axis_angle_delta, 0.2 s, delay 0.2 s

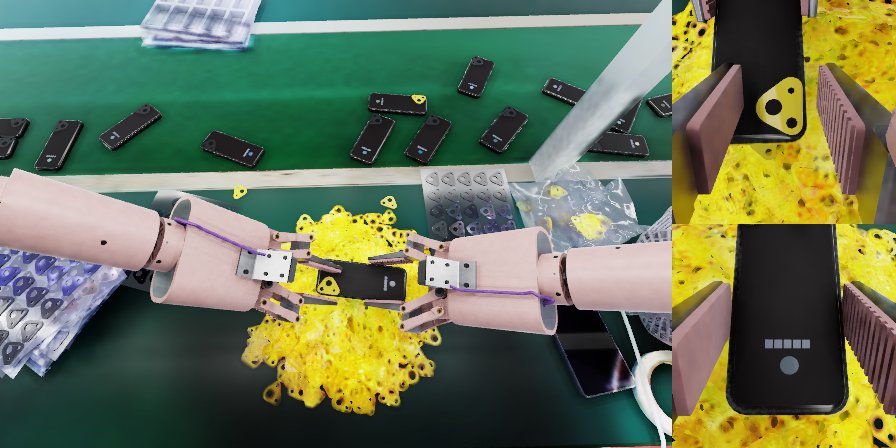R 314 -179 86, 21 66 -72, 98 -15 16, 46. L 310 -116 99, 3 -65 -76, -97 17 -19, 32. Camera 195 -128 497, 44 0 -90, -3 -100 -1

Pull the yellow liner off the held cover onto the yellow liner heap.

right position: 0.0 0.0 0.0; gripper: 3.4
left position: 0.0 0.0 -0.4; rotation: 0.79 0.07 0.61 0.1
